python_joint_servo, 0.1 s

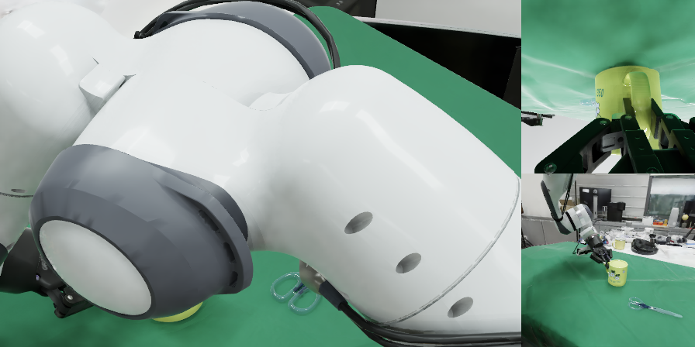R joints 21 54 -3 -83 -35 93 148, 568 25 60, -32 -74 -60, 92 -40 -1, 18. Camera 1 319 813, 53 -50 -69, -68 -73 0
arm.servo_j([0.363, 0.935, -0.045, -1.442, -0.608, 1.629, 2.579])
arm.gripper.move(0.018)

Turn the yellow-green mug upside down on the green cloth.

arm.servo_j([0.361, 0.927, -0.046, -1.447, -0.606, 1.630, 2.572])
arm.gripper.move(0.000)
